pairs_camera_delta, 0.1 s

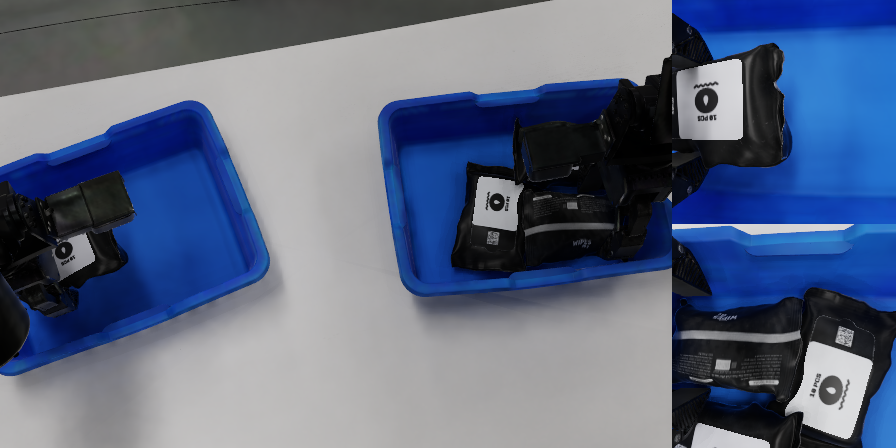R 309 -3 938, 1 44 90, -12 -89 44, 80. L -318 48 898, -6 16 98, 37 92 -13, 68. Camera 921, 0 -32 -95

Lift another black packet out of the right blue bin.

R: position x=-2 y=+2 z=+11 rotation rx=+1.1 ry=+0.0 rz=+0.0 grip=+1 | L: position x=-1 y=+11 z=+23 rotation rx=-0.5 ry=-0.1 rz=-0.3 grip=-40
